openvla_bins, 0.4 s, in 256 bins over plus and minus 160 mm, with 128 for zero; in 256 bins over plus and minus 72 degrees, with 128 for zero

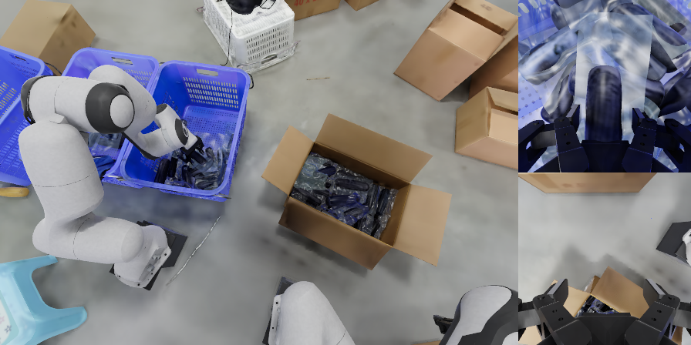R 474 350 563, 2 34 94, -99 12 -2, 85. L -306 -75 1151, 21 50 84, -62 73 -28, 55. Camera 1134, 0 -33 -94

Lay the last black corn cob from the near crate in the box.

128 128 128 128 128 128 255 129 129 130 128 129 128 31
